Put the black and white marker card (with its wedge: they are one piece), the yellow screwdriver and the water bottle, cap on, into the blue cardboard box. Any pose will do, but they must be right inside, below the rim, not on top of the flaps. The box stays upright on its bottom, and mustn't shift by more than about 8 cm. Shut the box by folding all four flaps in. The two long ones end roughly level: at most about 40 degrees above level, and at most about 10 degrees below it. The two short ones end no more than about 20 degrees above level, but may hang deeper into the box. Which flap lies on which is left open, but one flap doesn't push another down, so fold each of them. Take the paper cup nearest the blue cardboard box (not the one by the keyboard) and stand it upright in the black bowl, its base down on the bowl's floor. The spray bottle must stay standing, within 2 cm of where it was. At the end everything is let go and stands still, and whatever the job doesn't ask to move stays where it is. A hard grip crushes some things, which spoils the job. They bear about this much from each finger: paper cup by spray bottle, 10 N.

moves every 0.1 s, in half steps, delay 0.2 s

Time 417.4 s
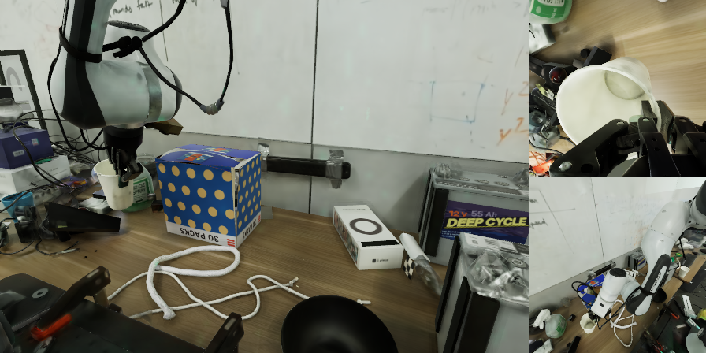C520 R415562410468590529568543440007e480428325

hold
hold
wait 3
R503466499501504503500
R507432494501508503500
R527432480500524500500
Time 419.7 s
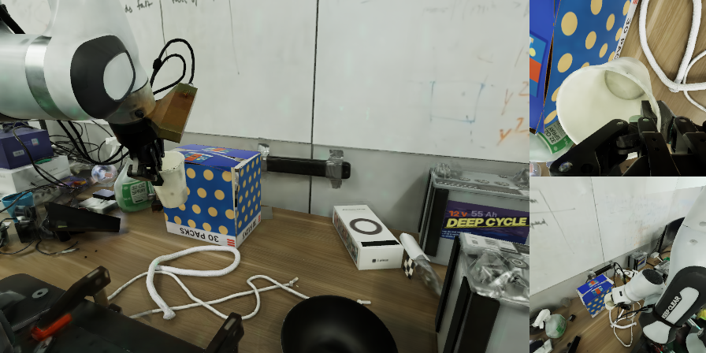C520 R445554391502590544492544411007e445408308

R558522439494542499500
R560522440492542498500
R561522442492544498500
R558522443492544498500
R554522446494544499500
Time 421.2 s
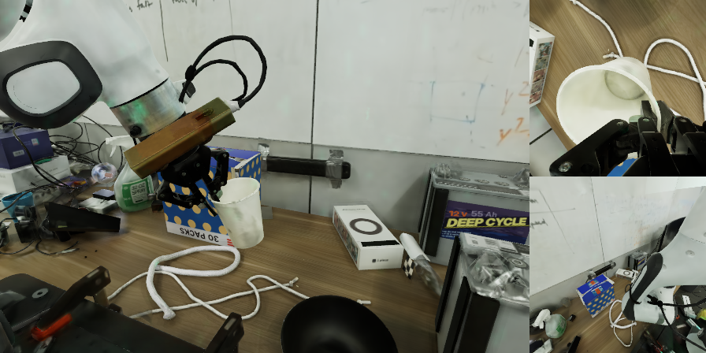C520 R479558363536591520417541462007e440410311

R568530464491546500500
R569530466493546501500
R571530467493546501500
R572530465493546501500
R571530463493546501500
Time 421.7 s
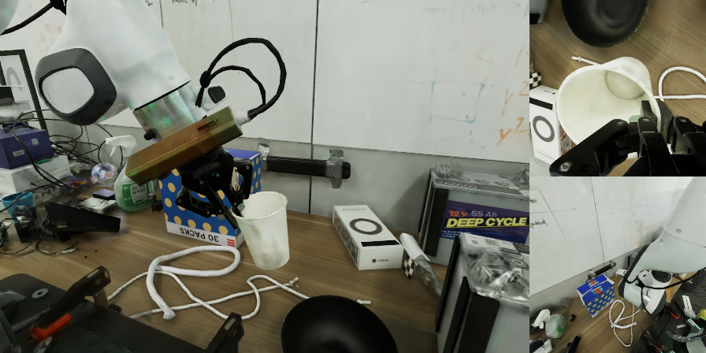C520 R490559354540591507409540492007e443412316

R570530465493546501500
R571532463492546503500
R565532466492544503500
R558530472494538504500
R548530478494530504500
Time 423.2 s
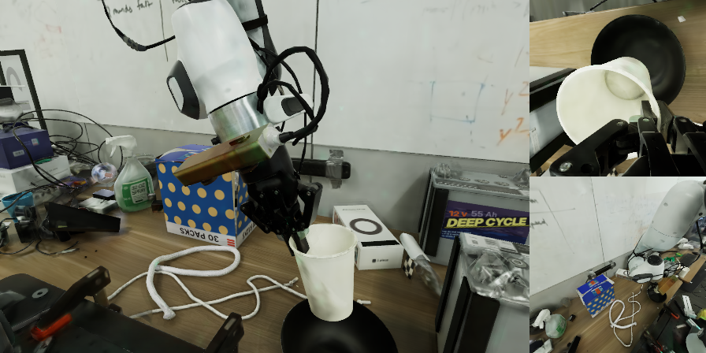C520 R512562338535592481422540549007e459419325

R504522502493496506500
R502522501495496506500
R502520501496494505500
R502520501496494505500e509516518
R502520501496496505500
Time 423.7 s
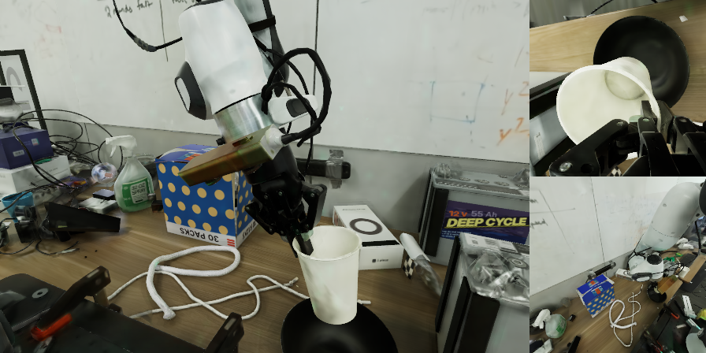C520 R513563338535592480424540551007e461420326

R504516502
R506510501
R504504500
hold
R498498504
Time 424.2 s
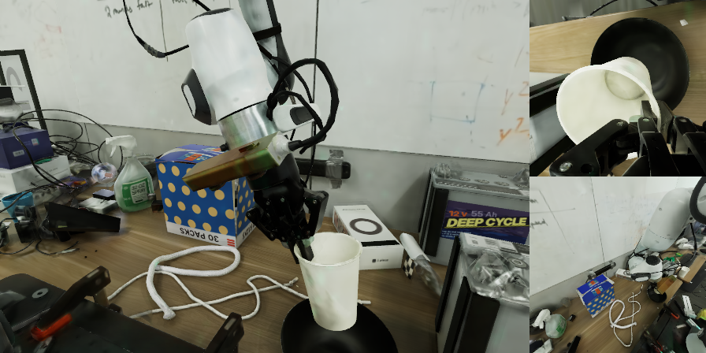C520 R513565338533592478422539548007e462422328

R496496503
R497496501
R497496501
R497496501
R497496501
R499496502
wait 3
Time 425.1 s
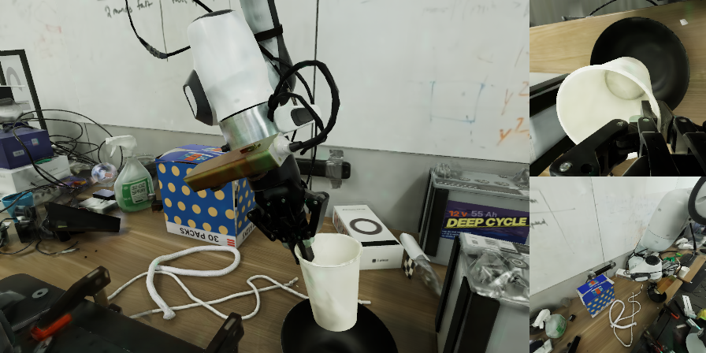C520 R514565338533592478422539548007e463422328

hold
R497500496
R497500496
R497500496
hold
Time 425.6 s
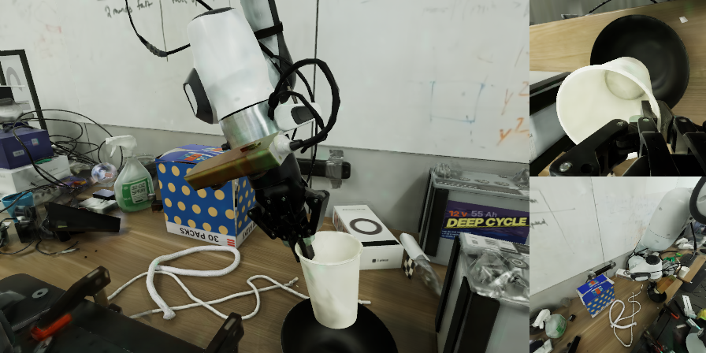C520 R514565338533592479422539549007e462422328

hold
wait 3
R505530498503498504500
R509560495506498507500
R513564491506500507500
R518578486503500508500
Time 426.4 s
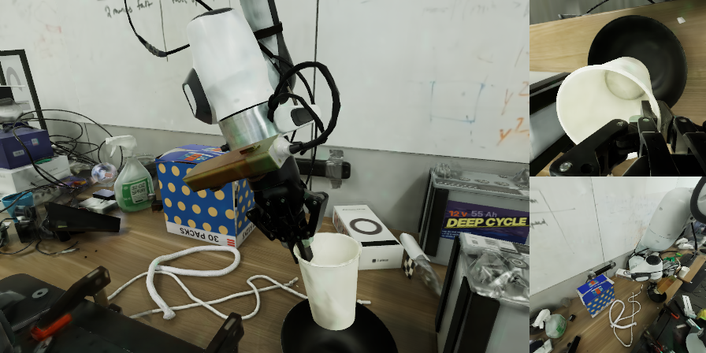C520 R513566339532593481421537549007e463422328

R520584485501500507500
R521584488501500507500
R521578488499502506500
R520562492
R520554496
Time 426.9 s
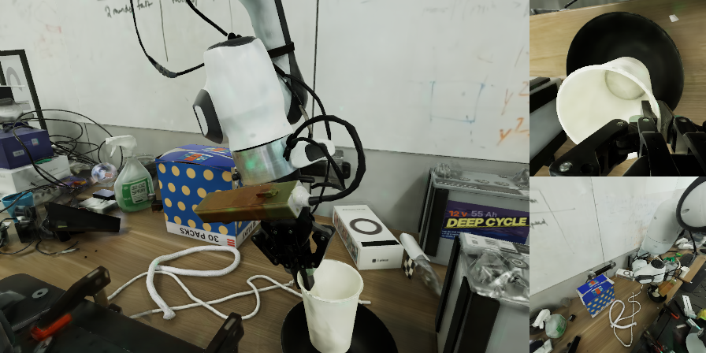C520 R514578337526596487418529550007e465426331

R520548500498504499500
R517546501
R515542501
R513540500
R513540502
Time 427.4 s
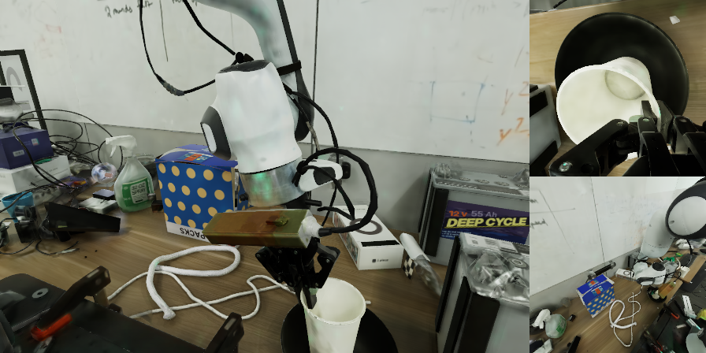C520 R515585337523597488417526550007e467430335

R513538500
R513536500
R514530498
R514524498
R514520498
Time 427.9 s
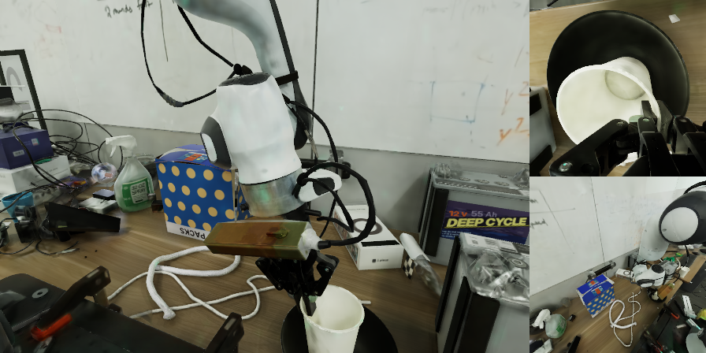C520 R515588337523597488417526550007e465433338

R514518498
R510516498
R505514498
R502508496
hold
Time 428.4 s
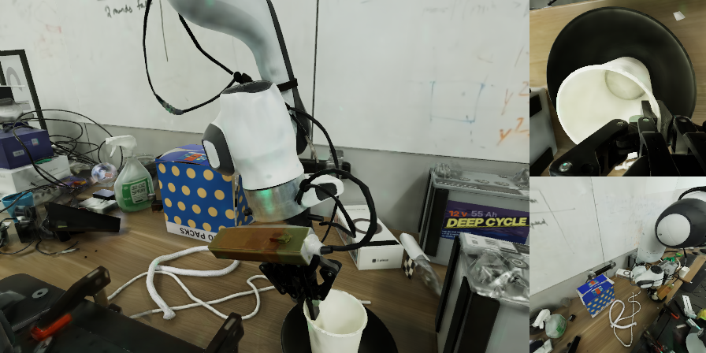C520 R516590337524596487418527550007e465435340

hold
R502494501
R502494501
R500494500
R498494499
R498496499
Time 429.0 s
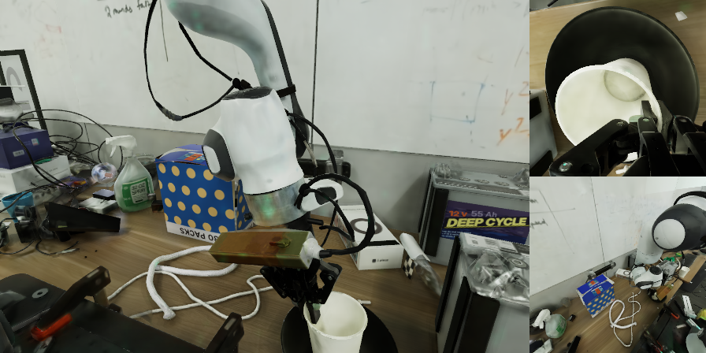C520 R517592337525596486419528551007e465437341

R498496499
R497496501
R497496501
R497496501502500501521
R497496501502500501521
R497496501502500501518
R498498499502500501510
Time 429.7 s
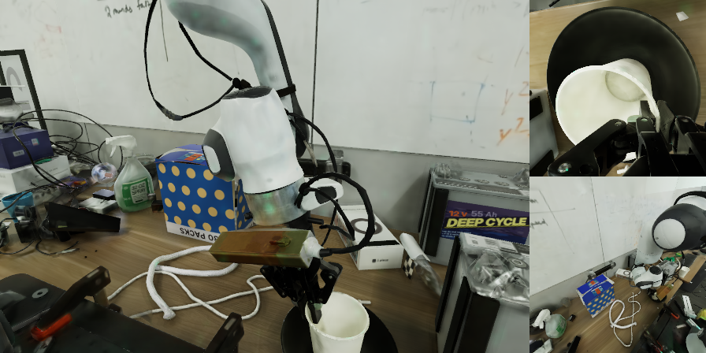C520 R517591337525596485419529551014e465437341

R497498496
R497500496
R497500496
hold
hold
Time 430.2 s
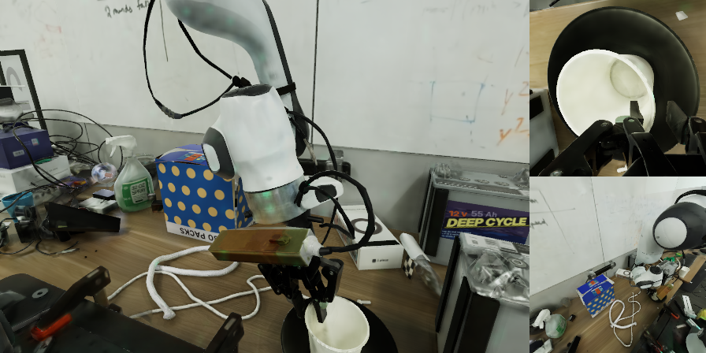C520 R517591337525596486419529551028e465436341

hold
hold
hold
R493476506
R485452508
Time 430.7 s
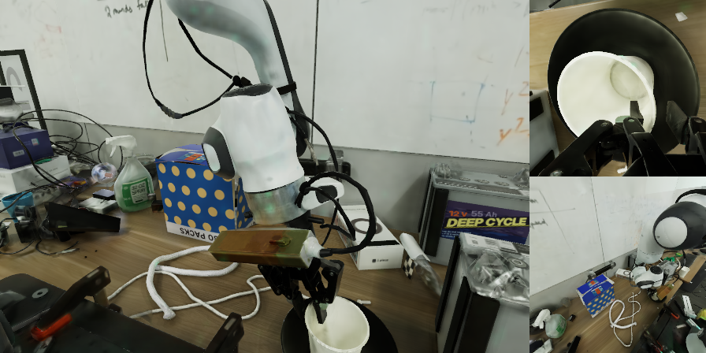C520 R517591336524596486419528551028e465436340

R480416510
R476390513
R482370509
R490360506
R495358502
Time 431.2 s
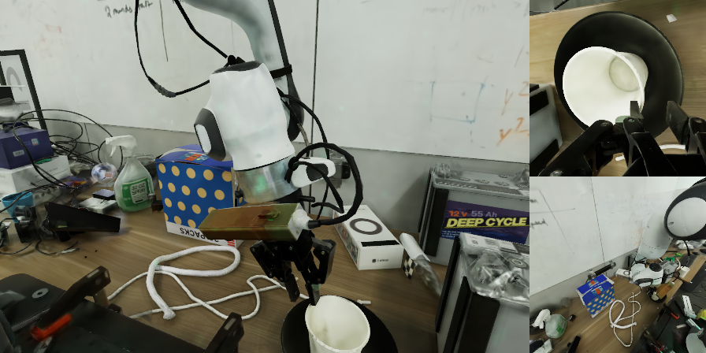C520 R514582338525596485419529551028e466429334

R496360498
R495402497
R493442497
R491478496
R486498493496498505500
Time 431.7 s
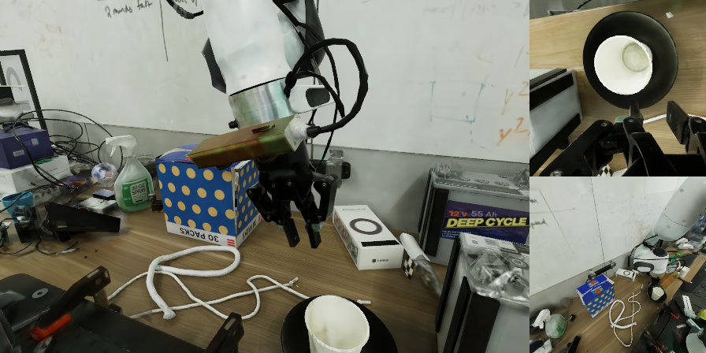C520 R514558340526596488419528552028e467416317

R487504494494498504500
R491504496496500505500
R495502497e515506501
hold
R504502500
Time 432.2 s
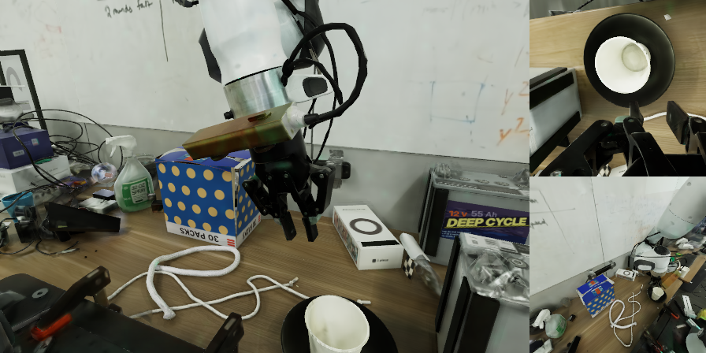C520 R512557339525596488419528551028e466414314

R507502503
R506502505
R504502506
R502502505
hold
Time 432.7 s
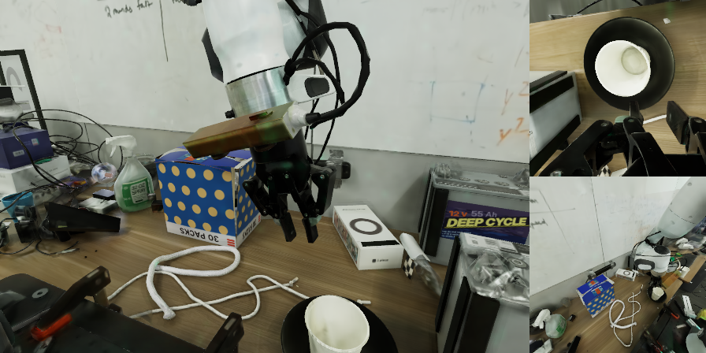C520 R512557338524596487419527551028e467415314

hold
hold
hold
hold
hold
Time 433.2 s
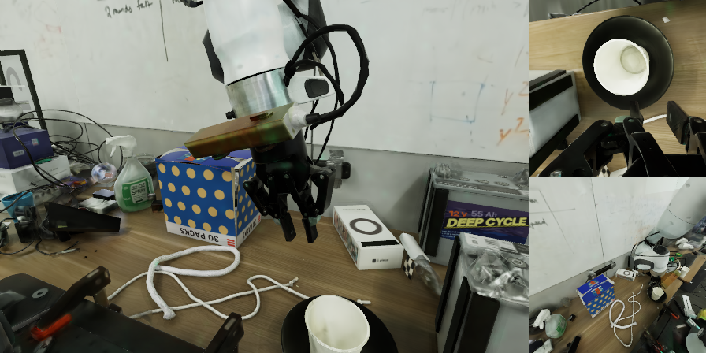C520 R512557339524596487418527551028e468415314

hold
hold
hold
hold
hold
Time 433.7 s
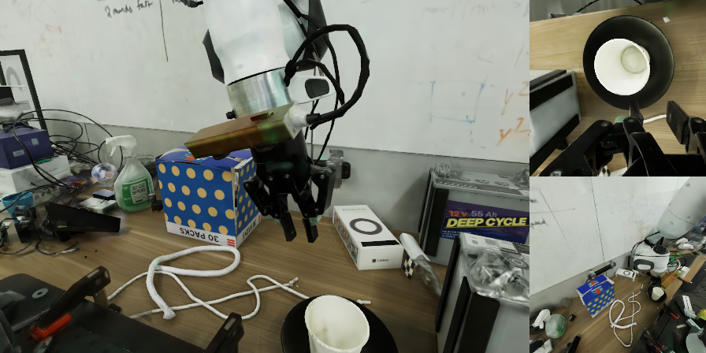C520 R512557339524596487418527551028e468415314

hold
hold
hold
hold
hold
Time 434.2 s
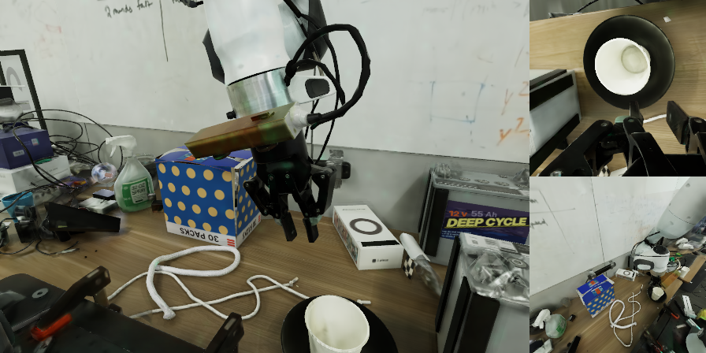C520 R512557339524596487418528551028e468415314

done
